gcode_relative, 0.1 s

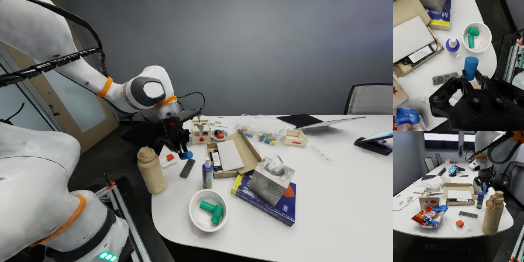R 354 1 215, 0 -34 -94, -97 -23 9, 30. Camera 132 -327 570, 58 62 -53, 71 -70 -4

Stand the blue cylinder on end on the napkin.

G91 G1 X2.5 Y12.8 Z1.2 A-2.0 B-0.4 C0.1 S0.0
